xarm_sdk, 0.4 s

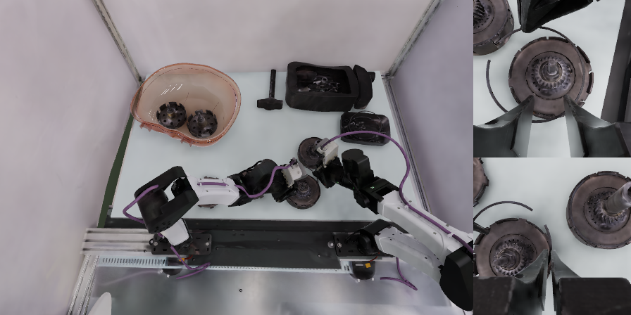R 231 -152 92, 61 54 -58, 66 -75 0, 4. L 181 -71 79, 24 -84 -49, -95 -30 3, 35. Camera -156 64 950, 46 6 -88, 2 -100 -6
right.set_servo_cartesian([231.2, -152.4, 92.3, -179.7, -54.5, 41.1])
right.set_gripper_position(41)
left.set_servo_cartesian([180.7, -70.6, 79.1, 176.1, -60.7, -69.3])
left.set_gripper_position(349)

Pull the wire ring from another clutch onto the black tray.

right.set_servo_cartesian([231.2, -152.4, 92.5, -179.7, -54.6, 41.1])
right.set_gripper_position(0)
left.set_servo_cartesian([175.0, -63.2, 132.7, 177.1, -59.2, -70.9])
left.set_gripper_position(356)
